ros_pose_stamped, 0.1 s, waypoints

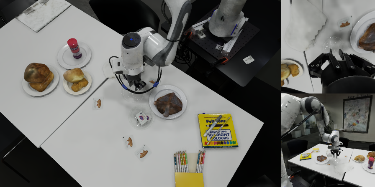R 605 -76 58, 0 1 -100, -9 100 1, 36. Camera 960 333 1037, -32 -33 -89, -72 70 0
pose: {position: {x: 0.6050, y: -0.0761, z: 0.0576}, orientation: {x: -0.045, y: 0.999, z: 0.005, w: 0.001}}
gripper: {position: 0.0356}

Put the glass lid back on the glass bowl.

pose: {position: {x: 0.6083, y: -0.0778, z: 0.0558}, orientation: {x: -0.049, y: 0.999, z: 0.002, w: 0.000}}
gripper: {position: 0.0326}
